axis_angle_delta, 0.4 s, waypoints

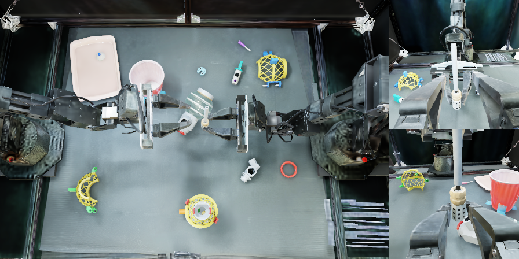R 31 -52 137, 1 100 -1, 100 -1 0, 18. L 23 -1 235, 4 -100 1, -100 -4 1, 29. Camera -207 -15 934, 27 -1 -96, 0 -100 1

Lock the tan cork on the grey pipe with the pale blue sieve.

right position: 0.0 0.0 0.0; gripper: 0.0
left position: 0.7 -0.1 -2.1; rotation: -0.03 0.15 -0.99 1.5; gripper: 2.9
